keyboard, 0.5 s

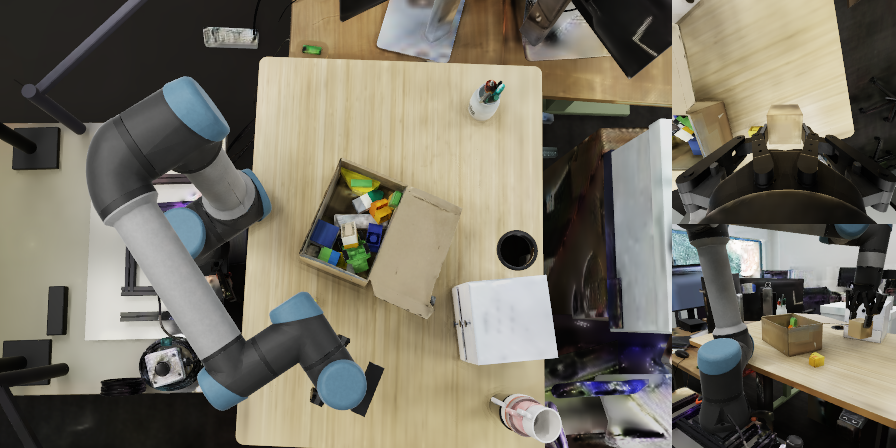R -21 1277 -77, -11 99 5, -40 0 -92, 48. Camera 1436, 0 99 16, 100 0 0

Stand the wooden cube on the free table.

> a1 f25 x40
